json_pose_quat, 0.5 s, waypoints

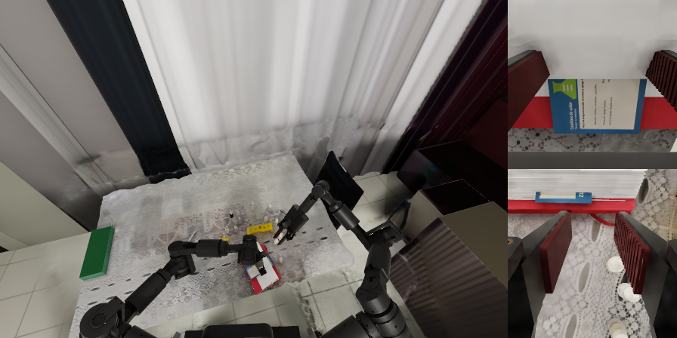R 433 -167 145, -23 49 -84, 91 42 0, 34. L 337 -58 44, 4 -10 -99, -91 -42 0, 73. Camera -74 -48 1244, 68 0 -73, -4 -100 -3
{"right": {"position": [0.433, -0.167, 0.145], "rotation": [0.236, -0.514, -0.810, -0.151], "gripper": 0.034}, "left": {"position": [0.337, -0.058, 0.044], "rotation": [0.030, 0.843, -0.536, 0.045], "gripper": 0.073}}

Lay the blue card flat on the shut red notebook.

{"right": {"position": [0.431, -0.165, 0.143], "rotation": [0.231, -0.517, -0.811, -0.147], "gripper": 0.036}, "left": {"position": [0.337, -0.058, 0.038], "rotation": [0.031, 0.844, -0.533, 0.043], "gripper": 0.069}}
